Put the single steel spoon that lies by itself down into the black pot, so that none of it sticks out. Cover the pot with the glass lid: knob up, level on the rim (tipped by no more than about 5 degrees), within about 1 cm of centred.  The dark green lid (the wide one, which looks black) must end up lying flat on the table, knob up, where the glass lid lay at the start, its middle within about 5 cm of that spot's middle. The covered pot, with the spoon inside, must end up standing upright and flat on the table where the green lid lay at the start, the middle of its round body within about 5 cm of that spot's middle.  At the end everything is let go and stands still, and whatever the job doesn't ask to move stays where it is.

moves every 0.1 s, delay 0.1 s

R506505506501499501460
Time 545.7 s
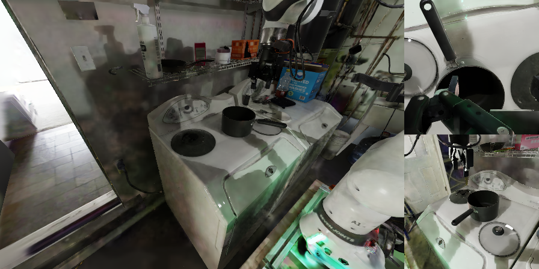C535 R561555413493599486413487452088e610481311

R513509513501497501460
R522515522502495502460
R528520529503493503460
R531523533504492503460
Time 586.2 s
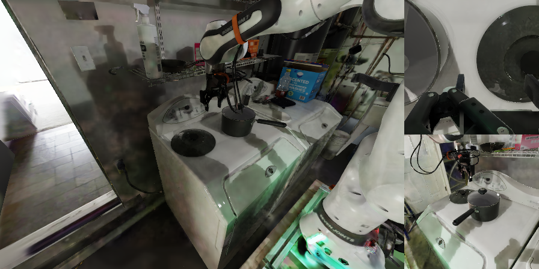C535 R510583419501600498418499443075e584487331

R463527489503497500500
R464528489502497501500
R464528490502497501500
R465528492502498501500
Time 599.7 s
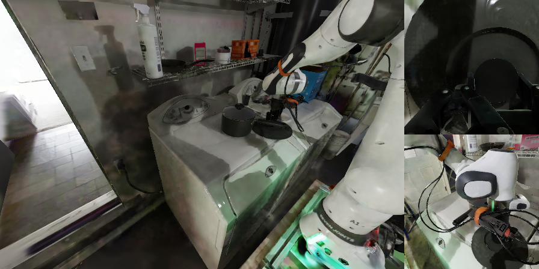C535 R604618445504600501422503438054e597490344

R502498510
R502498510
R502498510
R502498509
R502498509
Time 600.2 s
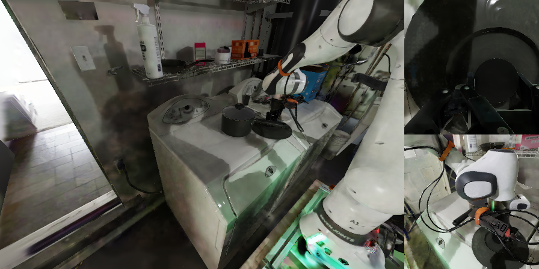C535 R604618446503600502422504438054e597490344

R502498507
R502498505
R503498504
R503498503
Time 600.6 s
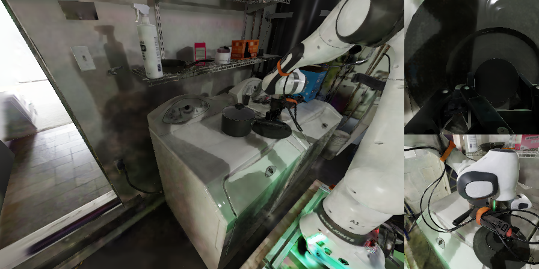C535 R604618447503600502422504438054e597490345

R503498502
R503498502
R503498501
R501498499
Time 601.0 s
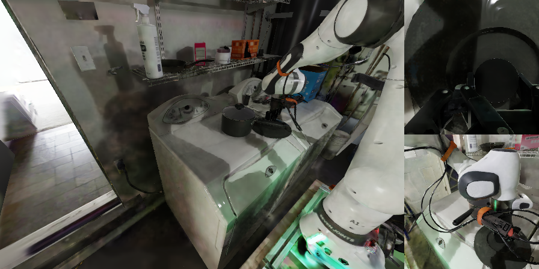C535 R605618448504600503421505438054e596491345

R500499497
R499499496
R499499496
R499499496500499500517
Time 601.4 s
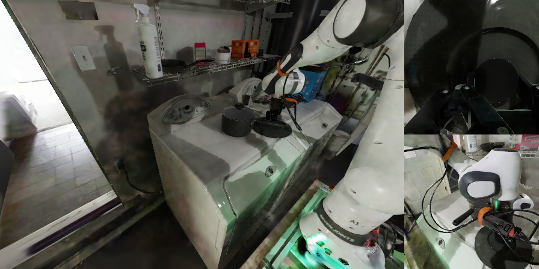C535 R605618449504600503421505438054e596491345

R499499496500499500517
R499499496500499500517
R498500495499500501512
R498503493
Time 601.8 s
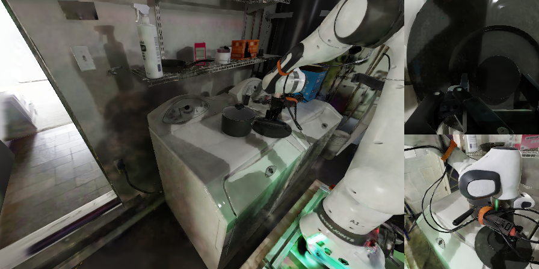C535 R605616450504600504422506438069e596491345

R498505492
R498506492
R498505493
R498503495
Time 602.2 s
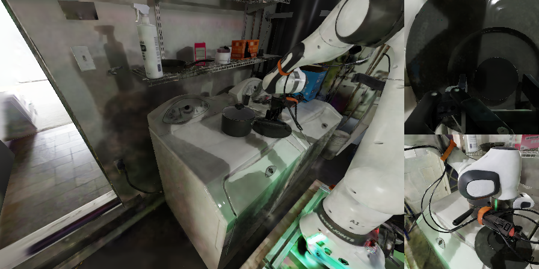C535 R605617449504600503422505438070e597490345

R498501498
R498500499
R498499500
R498489500
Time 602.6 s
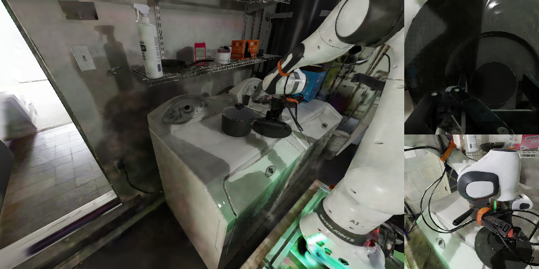C535 R605618448504600502422505438070e597490344

R497479501
R496466499
R496456498500499500500
R495452494500498499500
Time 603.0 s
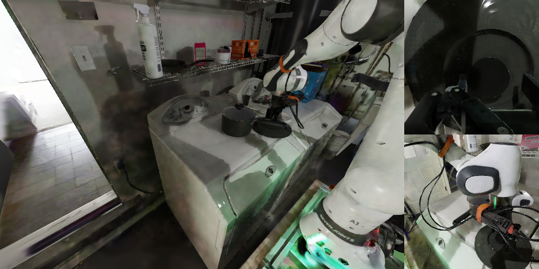C535 R603611447502600502422503437070e599488341

R494451491500498499500
R491453487500498499500
R489456484500498498500
R486460480500498498500
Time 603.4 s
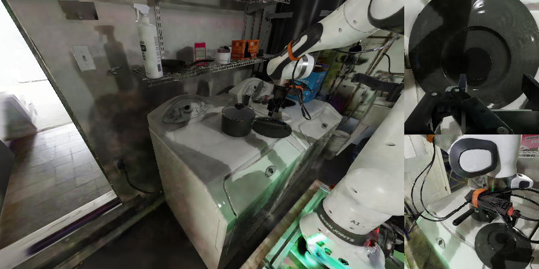C535 R601599444501600501425502434070e603485334

R483463478500498498500
R480467474501498499500
R478470472501497499500
R477473469501497499500
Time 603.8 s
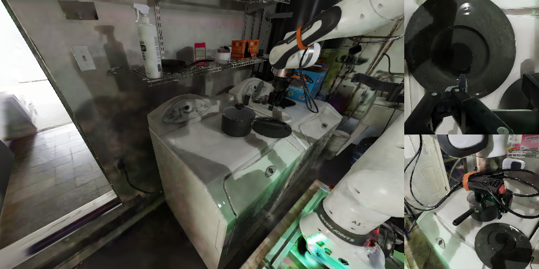C535 R595588438501600501428501430070e607483325

R476475468500498499500
R475479467500498499500
R475482466501497499500
R476492468501497499500
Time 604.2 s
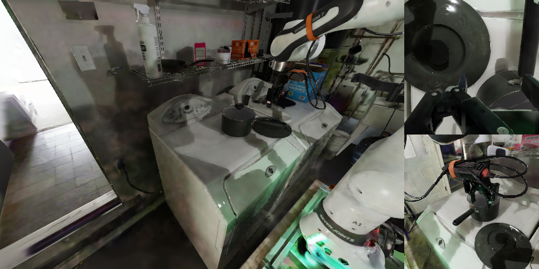C535 R587580429500600499432499427070e612481316

R479500471501497499500
R483506475
R489511482501499498500
R493513489
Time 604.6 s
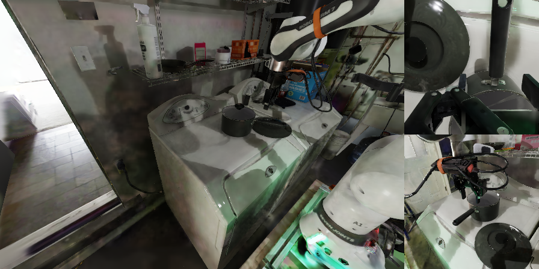C535 R580579420499600498436498423070e615481310

R495513495
R496512499503502499500
R496511502504502499500
R497508504504502499500
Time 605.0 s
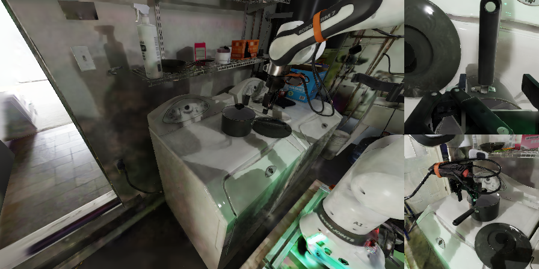C535 R578583416500600497437497422070e615481309

R497507504504502499500
R497508504504502499500
R497509505504502499500
R498507505504502499500
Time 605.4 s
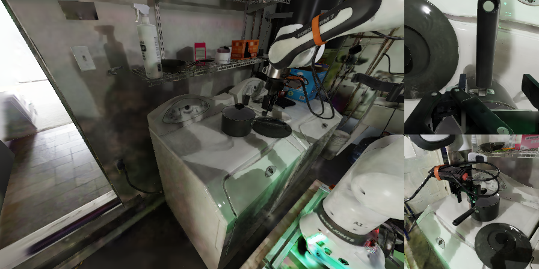C535 R578585415499600497438497422070e615481309

R498505506504502499500
R499503507504503499500
R499501507504503499500
R499501507504503499500
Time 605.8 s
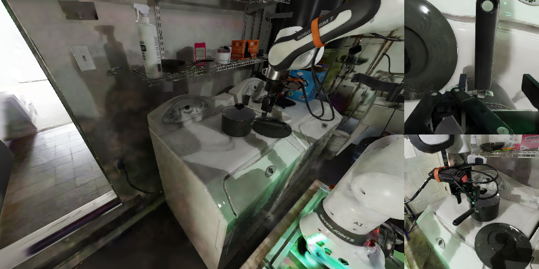C535 R577586414499600497438497422070e615481309

R499501507504502499500
R499501505503502499500
R500501503
hold
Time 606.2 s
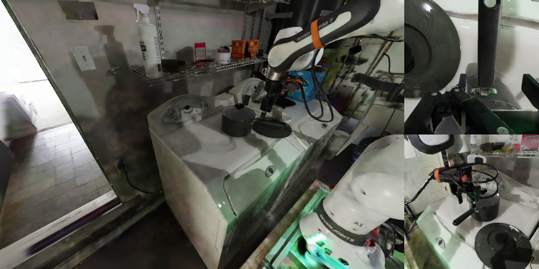C535 R577586416500600500436500423070e615481309

hold
hold
hold
R498507503500499500482
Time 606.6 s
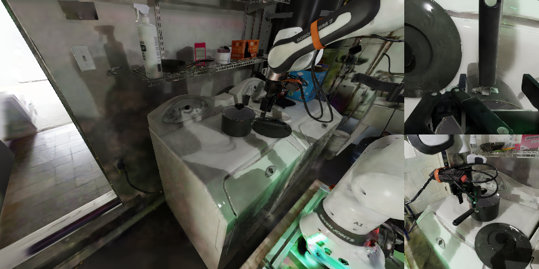C535 R577586416500600500436500423070e615481309

R496515506499498500482
R496522507499497500484
R496526508499497500494
R497527508499497500500
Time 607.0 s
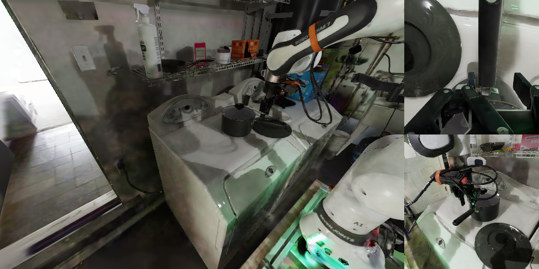C535 R576590417500600501436501423052e614481310

R498523508498497500500
R499519506498497500500
R499516506498498500500
R499514505
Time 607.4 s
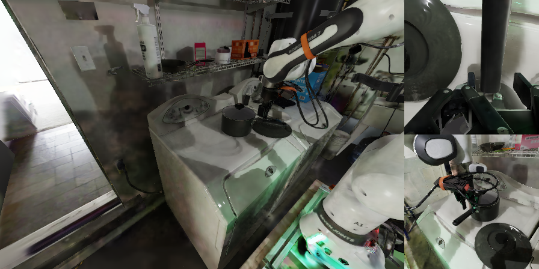C535 R576595418501600501437502422052e612481313

R499513505
R499513504
R499514504
R499512504
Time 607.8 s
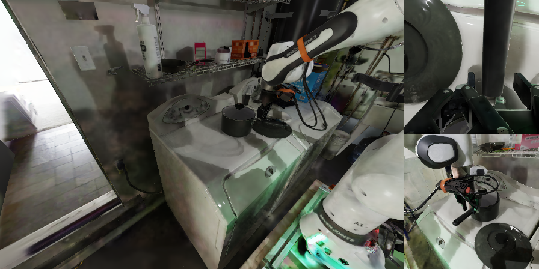C535 R576597418502600501437502422052e611481315

R499510503498498502500
R499507503498498502500
R498506503499498502500
R498505503
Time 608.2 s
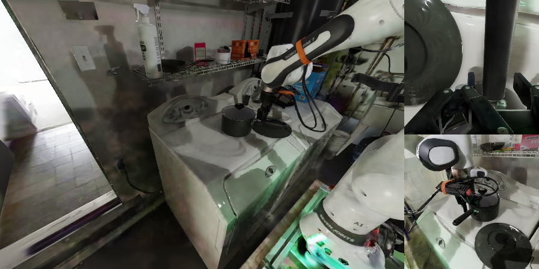C535 R576599418502600501437502422052e610481315

R498505503
R499504503
R499503503
R499501503
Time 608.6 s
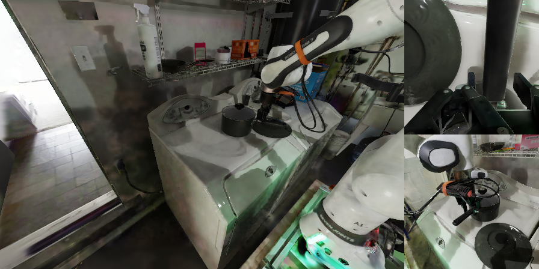C535 R576600418500600501438501421052e610481316

R499499503
R499498502
R500498502
hold
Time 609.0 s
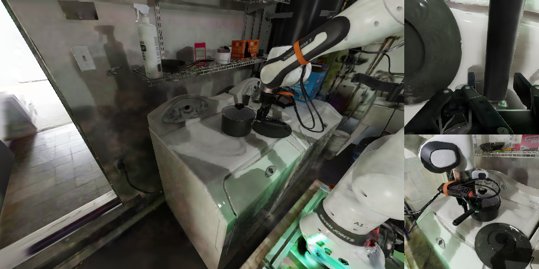C535 R575600419500600501439501421052e610481317

hold
hold
hold
R501500499499500500460
R501500499499500500460
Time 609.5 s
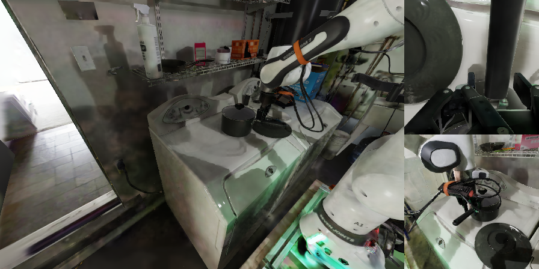C535 R575600419500600501439501421051e610481317

R500500499499500500460
R500500498499500500460
R500500498499500500468
R500500499499500499471
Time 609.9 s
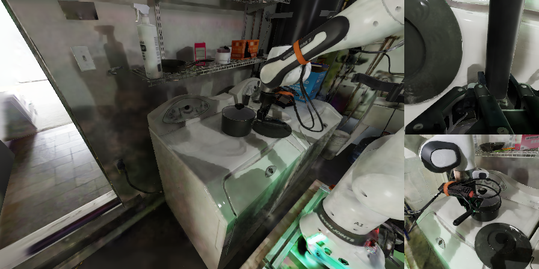C535 R575600419500600501439500421029e609481317

R500499499499500499471
R500500499499500499471
R500500499
R500500499
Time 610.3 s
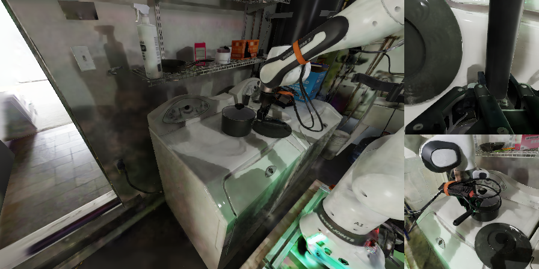C535 R575600419500600500439500421029e609481317

hold
hold
R494495496
R489490493
R476490488
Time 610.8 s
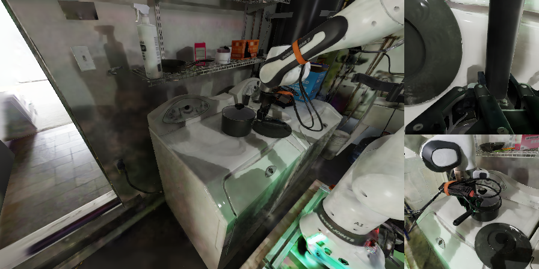C535 R575600419501600499439500421029e609481318

R465490484
R457490481
R454490480
R454490479503501502490
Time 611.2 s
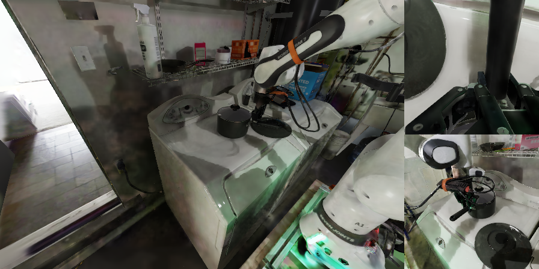C535 R567600414502600498439499421029e608481317

R456491479503501503490
R457491479503501503490
R457491479503501503490
R457491480503502503490
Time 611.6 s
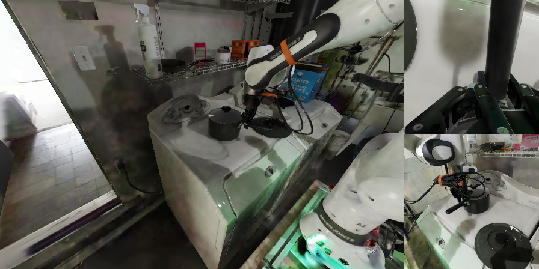C535 R552600407503600498440500420029e606481317

R456492480503502503490
R456492481503501503490
R456492482503501502490
R455493483503501502490
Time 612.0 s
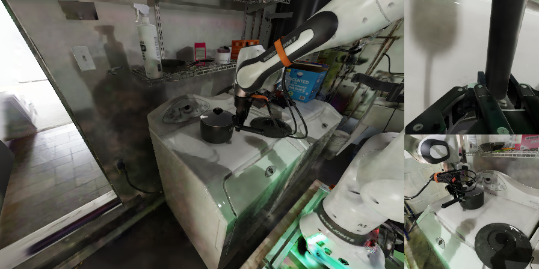C535 R541599400502600498440500420029e604481316

R454493484503502502490
R453493486503502503490
R452493487502502503490
R455493489502501503490
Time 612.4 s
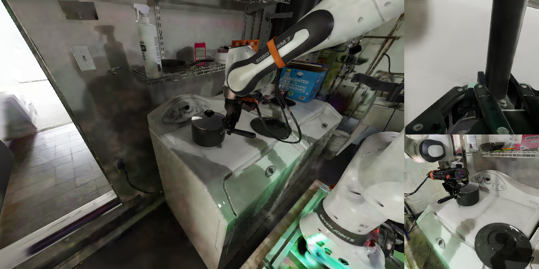C535 R530599394502600498439500420029e601481316

R459493491503501502490
R464493493503501502490
R474493498503502502490
R478494499502502502490
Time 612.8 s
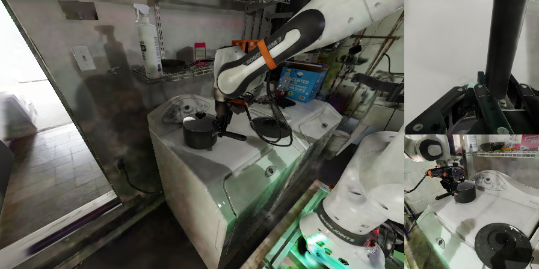C535 R520599389502600498440500420029e598482317

R481494500502502502490
R481494500502502502490
R482494499502502502490
R482495499502502502490
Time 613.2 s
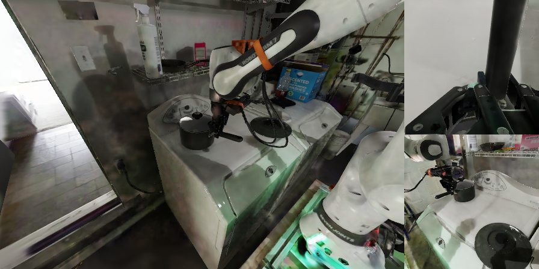C535 R516600388502600498439500420029e596482318

R485495500502501502490
R487497500502501502490
R489500501502501502490
R489501501502502503490
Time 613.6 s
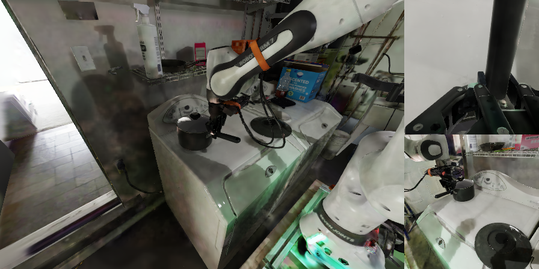C535 R514600387503600498440500420029e595482318

R490501501502502503490
R490500502502501503490
R490500502502501503490
R490500502502501503490
R490500502502501503490
R490500502502501503490
R491500502502501503490
R493500502502501502490
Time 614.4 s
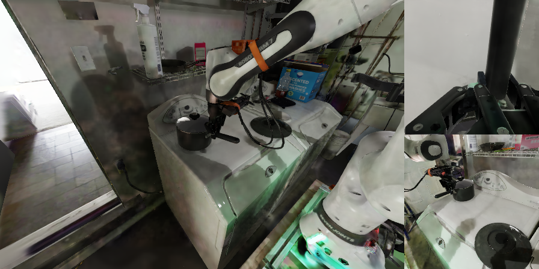C535 R513600387501600499439500421029e594482318

R496500502
R499500502
R501500502
R502500502
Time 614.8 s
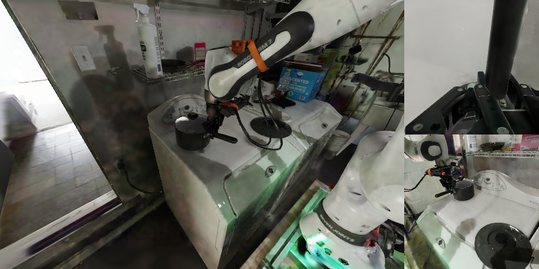C535 R511600387500600500439500421029e594482319

R502500501
R503500501
R503500501
R503500501
R503500501
R503500501
R503500501
R503500501500500500533
R503500501500500500533
R503500501500500500533
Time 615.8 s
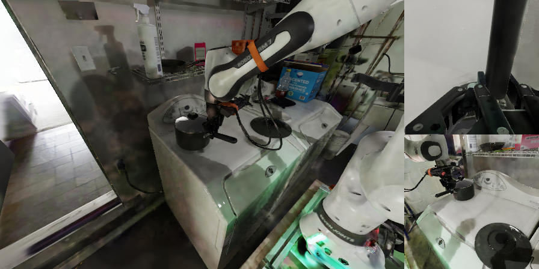C535 R511600388499600500438500421035e594482319

R504501499500500499526
R504501498500500499517
R503501498500499499508
R502500498
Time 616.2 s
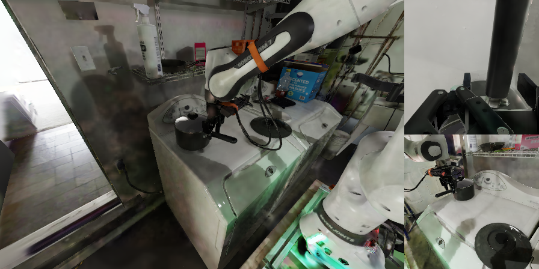C535 R511600388500600500438500421062e594482319

R502500499
R501499499
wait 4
R501490498
R501481498
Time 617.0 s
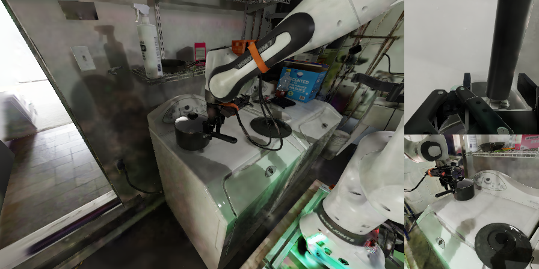C535 R511600388500600501438500421061e595482318

R502469497
R503459497
R504453497
R505451496
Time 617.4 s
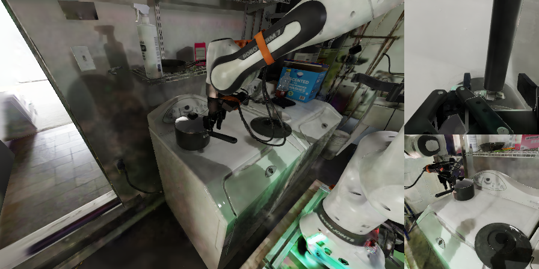C535 R512593387499600501438500421061e598481316

R506456495
R506461495
R505470496
R503478497
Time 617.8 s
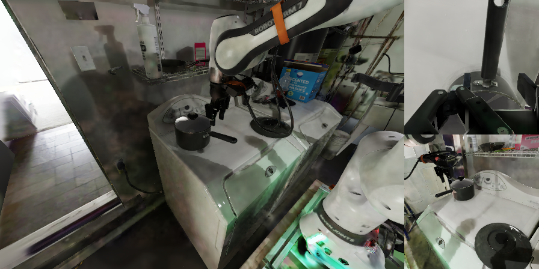C535 R514580386499600501438500421061e604481311

R501487499
R500494500
R499497501
R499498501
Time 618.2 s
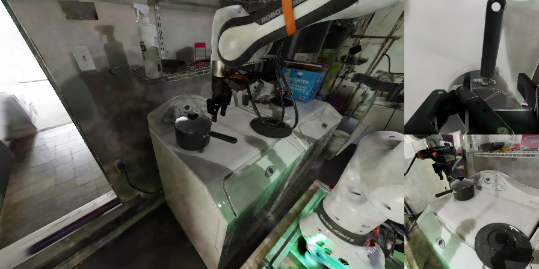C535 R515576385499600501438500421061e606481310

R499498501
R498498501
R498499501
R498500502
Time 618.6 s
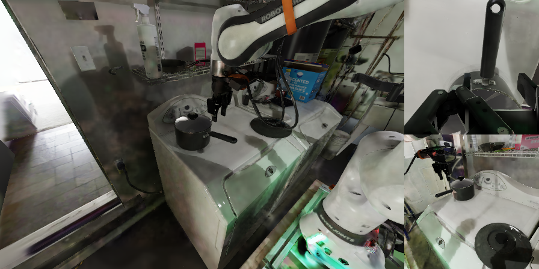C535 R515575385500600501438500421061e606481310

R498501502
R498502502
R498502502
R499502501
